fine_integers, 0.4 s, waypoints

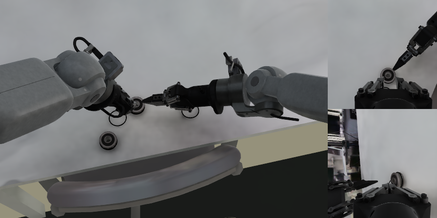R 539 -21 51, 28 86 -42, -12 -40 -91, 2. L 538 13 72, 19 -33 -92, -87 -50 0, 28. Camera 119 26 1093, 35 -8 -93, -22 -98 0
53936,-2076,5133,-19857,3058,-1997,155,53758,1251,7200,25144,-14517,4978,2760

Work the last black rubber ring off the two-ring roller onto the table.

53703,-3192,4026,-19866,3130,-2037,595,54342,245,4236,25144,-14456,4996,2818
